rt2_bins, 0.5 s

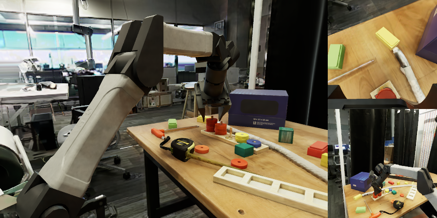R 521 159 57, 38 52 -76, 83 -55 4, 49. Camera 14 -326 234, 54 82 -20, 83 -55 -2

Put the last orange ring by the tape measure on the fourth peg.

0 117 120 144 128 127 100 86
